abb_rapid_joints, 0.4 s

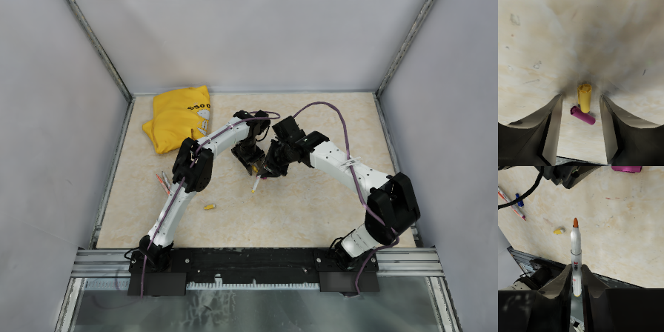R joints 36 87 68 -41 -15 58, 254 -36 160, 23 50 -84, -27 -79 -55, 9. L joints -38 144 124 -72 -1 -75, 350 -9 13, -3 2 -100, 60 -80 -3, 39. Camera -164 -20 961, 48 3 -87, 0 -100 -3
T_ROB_R: MoveAbsJ [35.5,87.3,68.3,-40.7,-14.6,58.4], vmax, fine, tool0;
T_ROB_R: g_MoveTo 9.0;
T_ROB_L: MoveAbsJ [-37.6,143.6,124.4,-72.3,-0.6,-75.2], vmax, fine, tool0;
T_ROB_L: g_MoveTo 38.8;

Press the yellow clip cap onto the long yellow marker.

T_ROB_R: g_MoveTo 0.0;
T_ROB_L: MoveAbsJ [-37.0,144.1,124.9,-71.9,-0.7,-75.0], vmax, fine, tool0;
T_ROB_L: g_MoveTo 0.0;
